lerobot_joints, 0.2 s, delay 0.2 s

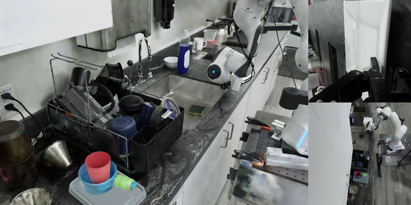R joints -40 43 1 -120 -115 125 73, 371 -500 173, -9 -89 -45, 7 44 -89, 12. Camera 159 918 776, 39 -78 -49, -89 -45 1
{"j1.pos": -40.4, "j2.pos": 43.0, "j3.pos": 1.3, "j4.pos": -119.9, "j5.pos": -114.9, "j6.pos": 124.5, "j7.pos": 72.5, "grip.pos": 14}

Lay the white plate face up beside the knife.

{"j1.pos": -40.6, "j2.pos": 42.7, "j3.pos": 1.6, "j4.pos": -121.5, "j5.pos": -116.3, "j6.pos": 124.9, "j7.pos": 72.9, "grip.pos": 14}
